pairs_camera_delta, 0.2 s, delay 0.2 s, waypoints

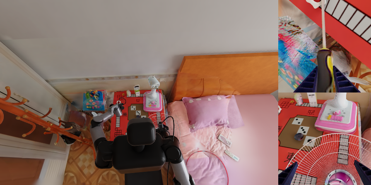R 188 339 1285, -21 -39 90, 97 -20 13, 103. L -324 197 1497, -34 7 94, 46 88 10, 29. Camera 1511, -2 -51 -86

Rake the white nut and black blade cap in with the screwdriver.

L: position x=+50 y=+61 z=-37 rotation rx=-3.8 ry=+1.1 rz=-11.9 grip=-29
